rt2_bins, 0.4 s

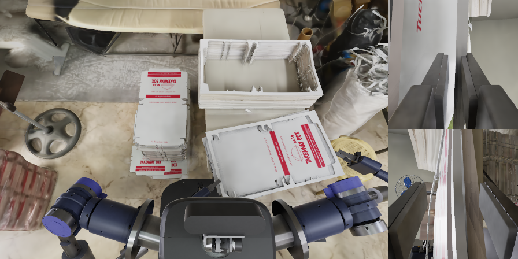R 323 -727 29, 56 82 -11, 5 -17 -98, 37. L 163 -56 55, 62 -77 -15, 4 -16 99, 9. Camera -11 58 1212, 37 0 -93, 0 -100 -1

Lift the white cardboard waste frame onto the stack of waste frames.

0 128 128 128 128 128 128 152 130 117 129 128 128 128 255
